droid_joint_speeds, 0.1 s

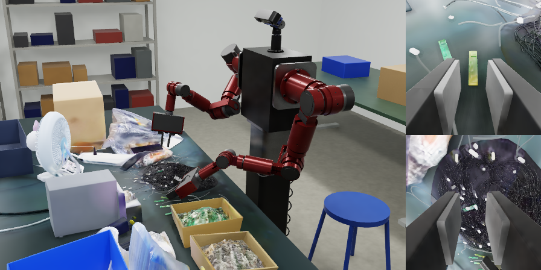R joints 142 -127 91 70 -25 -112 -59, 445 -231 121, 19 11 -98, -95 28 -16, 21. L joints -88 -111 128 -82 26 42 -10, 510 95 21, 67 -42 -61, -53 -85 0, 21. Camera 945 1676 884, -32 -88 -34, -94 34 0

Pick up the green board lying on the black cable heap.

[0.17, -0.15, 0.22, -0.58, -0.20, 0.30, 1.29, 0.76, -0.02, 0.00, 0.11, -0.31, -0.06, 0.33, 0.06, 0.73]
